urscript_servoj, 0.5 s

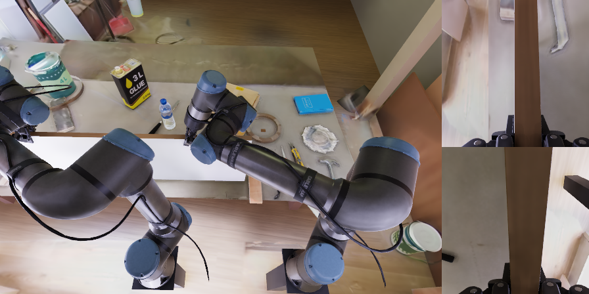R joints -31 -97 -88 -67 100 150, 397 179 341, 0 32 -95, -100 0 0, 24. L joints -32 -100 -86 -71 100 -31, 400 788 331, 0 31 -95, 100 0 0, 24. Camera -119 47 1057, 56 0 -83, 2 -100 1
servoj([-0.5490, -1.6952, -1.5370, -1.1696, 1.7401, 2.6210]) # right
rq_move(185) # right
servoj([-0.5509, -1.7382, -1.4923, -1.2369, 1.7382, -0.5339]) # left
rq_move(185) # left

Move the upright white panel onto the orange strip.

servoj([-0.5790, -1.6439, -1.5857, -1.1668, 1.7510, 2.5932]) # right
rq_move(255) # right
servoj([-0.5771, -1.6862, -1.5434, -1.2341, 1.7474, -0.5616]) # left
rq_move(255) # left
